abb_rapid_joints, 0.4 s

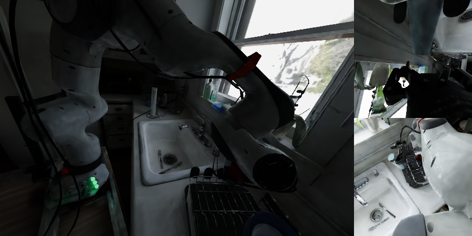R joints -45 17 -7 -115 76 109 -139, 541 -337 233, 76 49 -42, -60 78 -17, 87. Camera 46 -508 528, 58 69 -43, 80 -59 12
MoveAbsJ [-45.1,17.2,-6.9,-115.0,76.2,108.7,-139.4], vmax, fine, tool0;
g_MoveTo 87.4;

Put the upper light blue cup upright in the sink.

MoveAbsJ [-49.5,36.2,-6.3,-98.9,74.6,92.5,-141.6], vmax, fine, tool0;
g_MoveTo 87.6;
